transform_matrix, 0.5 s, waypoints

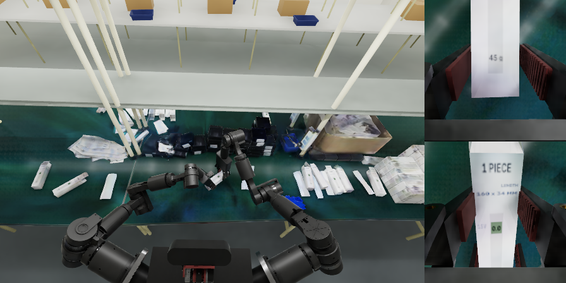R 508 -98 115, 0 0 -100, -76 -65 0, 39. L 453 -34 109, 24 -29 -93, -76 -65 1, 51. Camera -118 -16 1248, 62 -1 -78, 1 -100 3
right matrix: 0.645 -0.764 0.003 0.508 -0.764 -0.645 0.003 -0.098 -0.001 -0.005 -1.000 0.115; gripper: 0.039
left matrix: 0.603 -0.762 0.239 0.453 -0.703 -0.648 -0.292 -0.034 0.377 0.008 -0.926 0.109; gripper: 0.051

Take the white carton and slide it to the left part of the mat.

right matrix: 0.644 -0.765 0.003 0.508 -0.765 -0.644 0.003 -0.098 0.000 -0.004 -1.000 0.115; gripper: 0.028
left matrix: 0.599 -0.764 0.240 0.453 -0.708 -0.645 -0.289 -0.033 0.375 0.003 -0.927 0.109; gripper: 0.024
